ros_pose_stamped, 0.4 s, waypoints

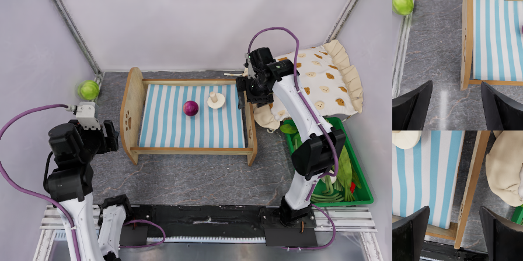R 374 -166 214, 39 15 -91, 17 -98 -9, 71. L 201 320 301, 90 0 -44, 0 -100 0, 67. Camera -161 9 949, 50 3 -87, 1 -100 -3
right_pose: {position: {x: 0.3742, y: -0.1660, z: 0.2143}, orientation: {x: -0.974, y: -0.074, z: -0.205, w: 0.063}}
right_gripper: {position: 0.0710}
left_pose: {position: {x: 0.2011, y: 0.3201, z: 0.3012}, orientation: {x: 0.848, y: -0.002, z: 0.530, w: 0.001}}
left_gripper: {position: 0.0666}

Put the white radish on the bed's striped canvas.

right_pose: {position: {x: 0.3337, y: -0.2812, z: 0.2119}, orientation: {x: -0.916, y: -0.355, z: -0.184, w: -0.022}}
right_gripper: {position: 0.0717}
left_pose: {position: {x: 0.2009, y: 0.3200, z: 0.3011}, orientation: {x: 0.848, y: -0.003, z: 0.529, w: 0.001}}
left_gripper: {position: 0.0676}
